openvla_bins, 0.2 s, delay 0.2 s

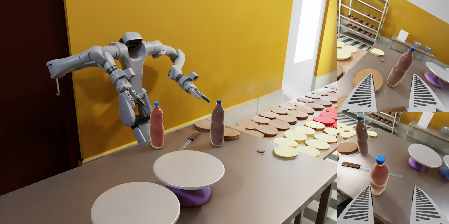R -168 -36 1698, 60 79 -14, -35 11 -93, 106. L 227 -79 1929, 54 58 -60, -66 -15 -74, 103. Camera 812, 0 -94 -34

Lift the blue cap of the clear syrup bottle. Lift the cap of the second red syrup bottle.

140 115 129 138 124 111 185 138 130 97 128 159 107 185
